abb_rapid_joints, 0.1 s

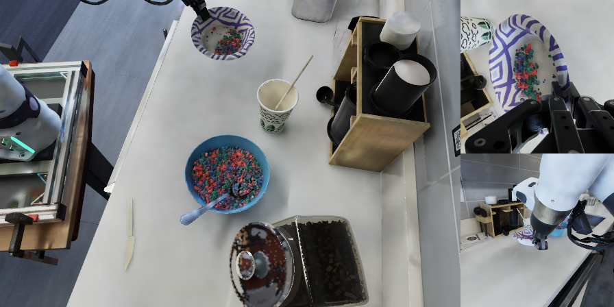R joints 1 -4 31 -138 -49 131 27, 482 165 135, 41 -44 -80, -49 63 -60, 11. Camera 512 -469 651, 2 45 -90, 100 -7 -1
MoveAbsJ [0.5,-4.4,31.1,-138.2,-48.8,130.7,26.8], vmax, fine, tool0;
g_MoveTo 11.1;

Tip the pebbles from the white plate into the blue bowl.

MoveAbsJ [-0.7,-9.9,27.7,-138.0,-38.7,126.6,20.5], vmax, fine, tool0;
g_MoveTo 0.2;
